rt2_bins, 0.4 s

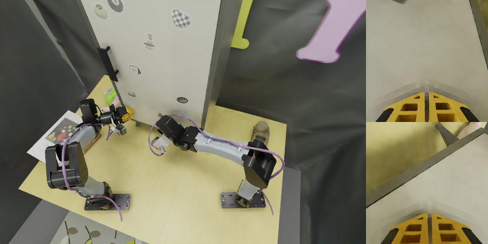R 294 43 195, 68 35 -64, 25 71 66, 0. L 357 205 216, 36 -93 -13, -14 8 -99, 0. Camera -167 -25 985, 52 -1 -85, -2 -100 1

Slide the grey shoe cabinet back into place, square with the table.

0 126 130 127 129 128 129 255 116 128 125 123 131 123 255
